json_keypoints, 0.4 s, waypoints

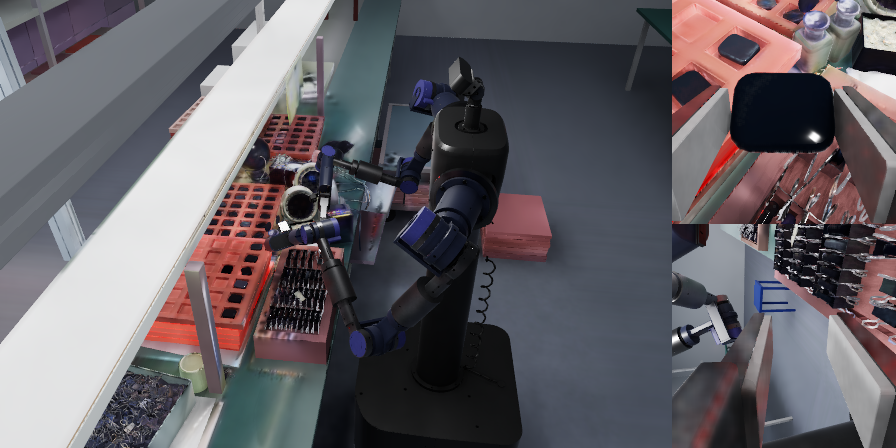R 395 -158 119, -8 93 -35, 12 -34 -93, 23. L 515 -15 108, 42 -67 -60, -82 -56 5, 43. Camera 108 1551 1277, 12 -82 -56, -99 -14 0
{"right": {"points": [405.4, -269.7, 161.0, 392.8, -150.3, 139.7, 397.9, -164.9, 99.2]}, "left": {"points": [464.4, 65.9, 180.6, 489.1, -33.0, 109.8, 541.4, 2.9, 106.5]}}

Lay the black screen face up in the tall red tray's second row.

{"right": {"points": [440.6, -202.2, 184.5, 395.0, -116.2, 111.3, 421.5, -135.2, 84.6]}, "left": {"points": [532.5, 96.4, 175.3, 596.5, 27.9, 95.1, 622.1, 78.9, 92.4]}}
